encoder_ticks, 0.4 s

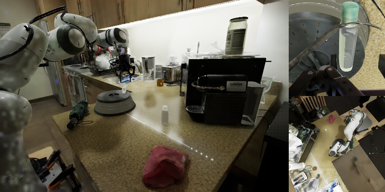R joints 35 48 -17 -49 1 76 155, 619 254 151, -24 -30 -92, 74 -68 3, 59. Camera 90 -526 379, 62 70 -34, 74 -67 -4
2446,2591,1856,1485,2059,2914,3816,59

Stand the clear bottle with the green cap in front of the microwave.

2442,2608,1850,1517,2092,2893,3817,58
